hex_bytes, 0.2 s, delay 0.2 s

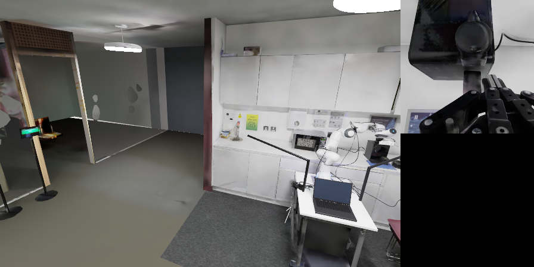R 2254 857 2373, 32 62 72, -92 1 40, 0. Camera 1160, 0 30 95, 100 0 0

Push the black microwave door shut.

82F94F81F822837808FED
